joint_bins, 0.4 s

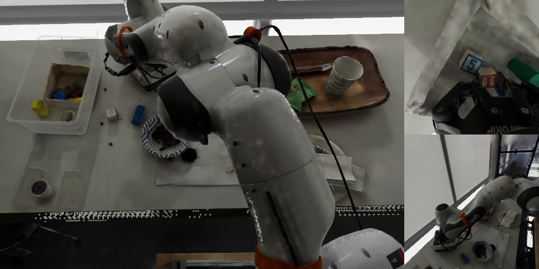R joints 26 60 0 -67 -1 139 48, 722 351 31, 16 7 -98, 37 92 13, 39. Camera -2 171 870, 46 0 -89, -1 -100 -1

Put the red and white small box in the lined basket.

128 128 128 128 128 128 128 112
